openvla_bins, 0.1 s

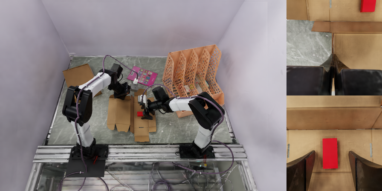R -6 112 1012, -84 30 45, -3 -86 52, 70. L -125 17 996, 47 47 74, 3 84 -55, 1. Camera 943, 4 -52 -85

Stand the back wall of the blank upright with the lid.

128 128 128 128 128 128 195 131 128 128 128 133 125 0
